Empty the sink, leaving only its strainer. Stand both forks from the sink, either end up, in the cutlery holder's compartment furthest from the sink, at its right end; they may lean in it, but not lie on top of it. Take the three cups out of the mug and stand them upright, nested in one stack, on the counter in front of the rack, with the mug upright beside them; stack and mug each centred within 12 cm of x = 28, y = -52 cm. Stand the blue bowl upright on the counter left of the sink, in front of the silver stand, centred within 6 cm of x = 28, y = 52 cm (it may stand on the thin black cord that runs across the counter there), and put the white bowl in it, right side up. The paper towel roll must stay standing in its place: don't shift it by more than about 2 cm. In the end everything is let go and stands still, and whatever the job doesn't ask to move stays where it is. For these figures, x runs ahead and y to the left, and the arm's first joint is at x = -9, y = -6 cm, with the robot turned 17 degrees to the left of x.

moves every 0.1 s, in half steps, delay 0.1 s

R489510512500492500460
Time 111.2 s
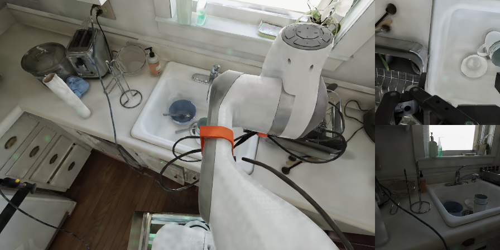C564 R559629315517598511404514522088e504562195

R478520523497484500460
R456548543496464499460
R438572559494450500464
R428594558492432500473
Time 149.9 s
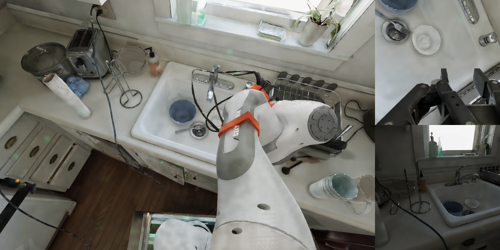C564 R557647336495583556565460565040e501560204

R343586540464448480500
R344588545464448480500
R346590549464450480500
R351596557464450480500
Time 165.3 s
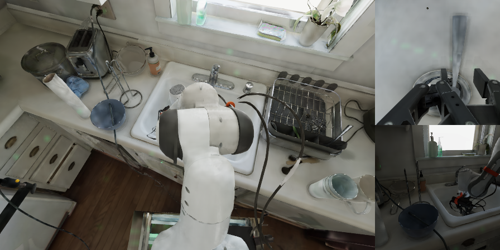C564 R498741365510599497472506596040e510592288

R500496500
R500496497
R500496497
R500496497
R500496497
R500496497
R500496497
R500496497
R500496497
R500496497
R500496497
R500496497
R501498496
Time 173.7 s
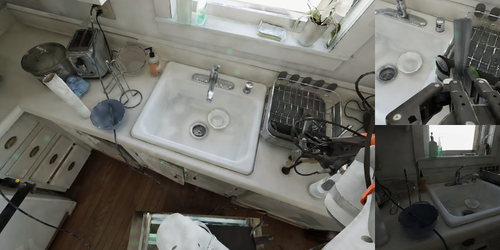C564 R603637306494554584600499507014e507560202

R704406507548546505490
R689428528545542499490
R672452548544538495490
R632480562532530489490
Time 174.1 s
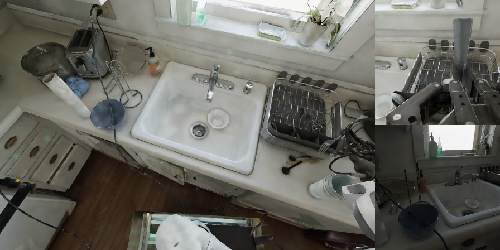C564 R628625305516530594598507482014e514559208

R601500566524522487490
R568502554512512487490
R549492536507506487490
R536482520504502487490
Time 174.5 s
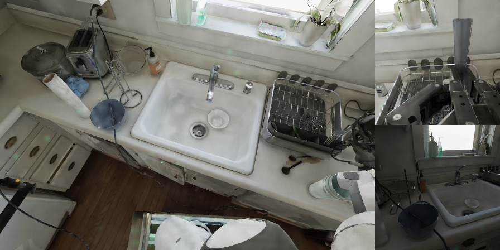C564 R639627312527519594595510470014e521559219

R530472512504500487490
R526470511504500487490
R524472512504500487490
R519480512503500491490
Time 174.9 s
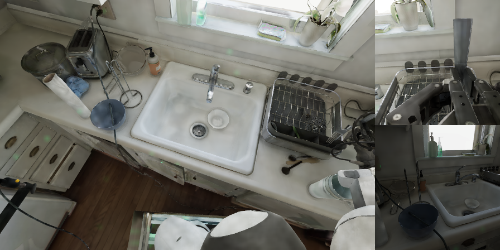C564 R641626312529518594595508469014e523559221

R513492512
R507500507
R504504504
hold
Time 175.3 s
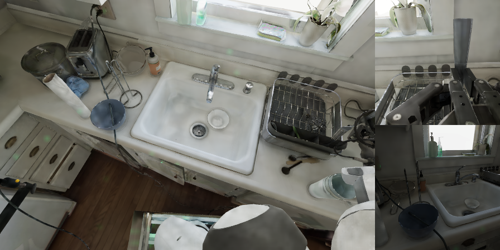C564 R643624314529516594595505470014e524559222

hold
R497498497
R497498497
R496498499
R496498499
R496498499
R496498499
R496498499
R496498499
R496498499
R496498499
R496498499
R496500499
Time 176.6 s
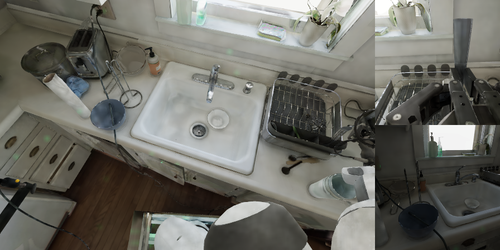C564 R644624314529516594595505470014e524559223

R496500499
hold
hold
hold
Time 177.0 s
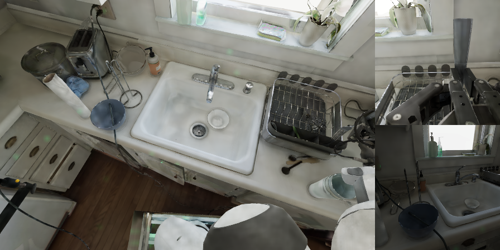C564 R643624314529516594595505470014e524559222

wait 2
R497520497
R493538496
R489562495499500499490
R488578492
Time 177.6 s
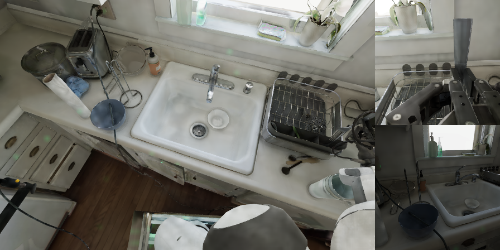C564 R642626313529516594595506470014e524559222

R490590490
R494596489498500496490
R501598490
R505598491
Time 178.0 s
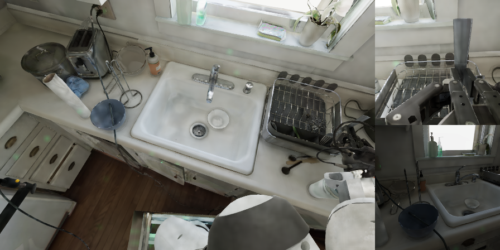C564 R639638313529516594595506470014e526560226

R510588493
R513578495
R514554497
R514534497
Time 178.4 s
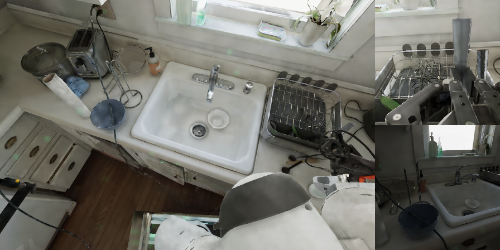C564 R638649312529516594595506470014e530561232

R513518495
R513508495
R513506495
R513506495
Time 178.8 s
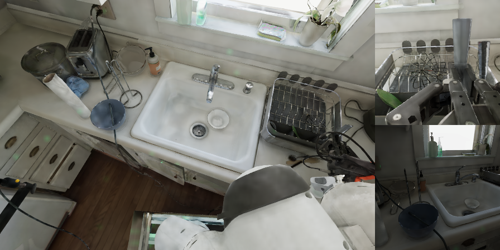C564 R638652312529516594595505470014e531562235

R511506497
R510504498
R507502501
hold
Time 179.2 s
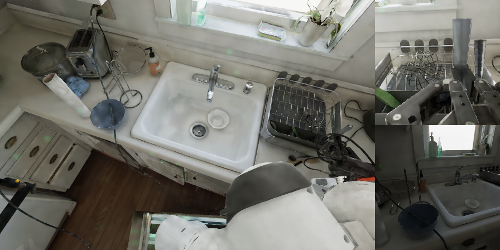C564 R639653311529516594595504470014e532563236

hold
hold
R496498502
R496498502
R496498502
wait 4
R500502500497500500490
R502508504496500502490
R503510506493500502490
R504514507492500503490
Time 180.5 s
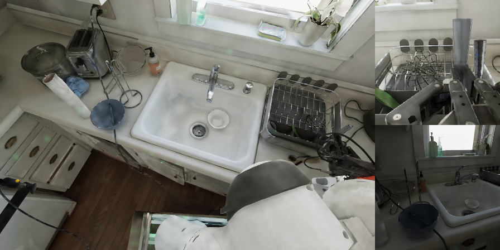C564 R640653312529516594595504470014e532563236

R506514506490500504490
R506514506490500504490
R506512503492500503520
R506512503492500503520
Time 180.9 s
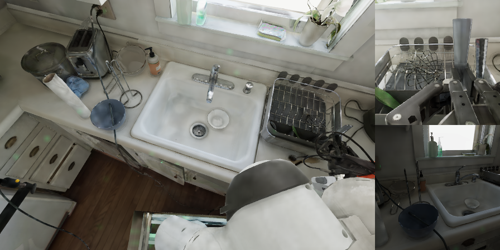C564 R640653313529518594595504470014e532563236

R504510501493500504520
R504510501493500504513
R497498486494498503500
R489486471494498503500
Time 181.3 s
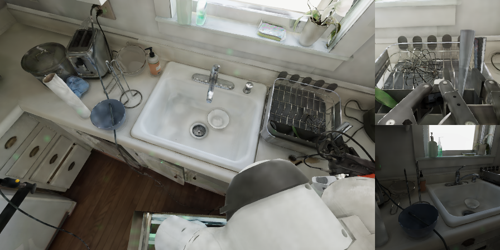C564 R640654312530519594595504469034e532563236

R476462444
R464438419
R431430442496490493506
R400430471488482483506
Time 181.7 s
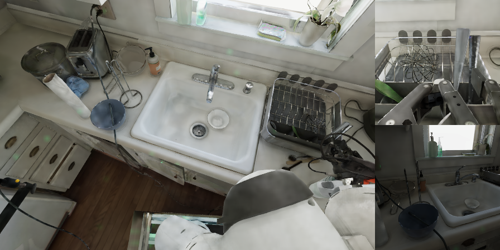C564 R640651307528525593596502470035e529561231

R362442526475466474505
R337452566464456465500
R321458592457448459500
R317464599454446456500
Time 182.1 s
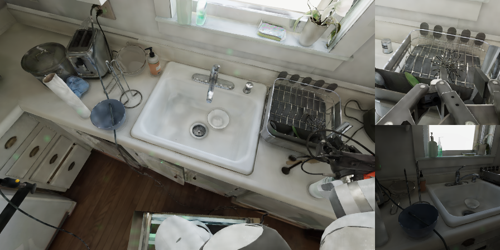C564 R624644310517536592598486487041e519559216

R317474596452444454500
R320486590449444454500
R324512583449444454500
R326534578448446456500
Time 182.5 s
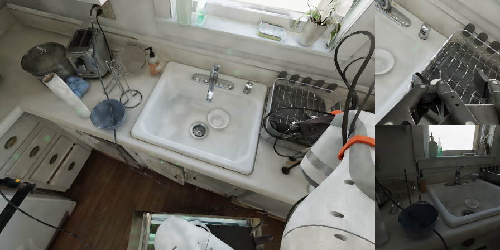C564 R599639327502557582591464522041e510559210

R333572565454452461500
R344602553458458466500
R362636534464464471500
R379662520465468475500
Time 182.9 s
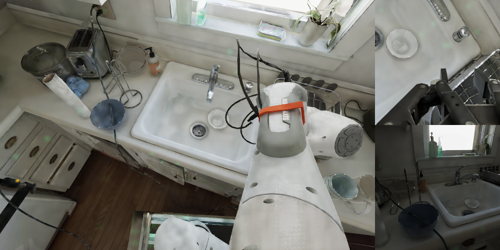C564 R574646340498574567572455552041e506558212

R401682505467470477500
R415692496467470477500
R425698489467468477500
R429700488467466477500
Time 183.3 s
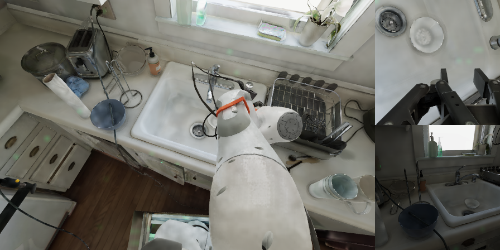C564 R558669342500584555559456568041e508558223

R430700489468466475500
R430700489468466475500
R432700490468468475500
R435698493467468477500
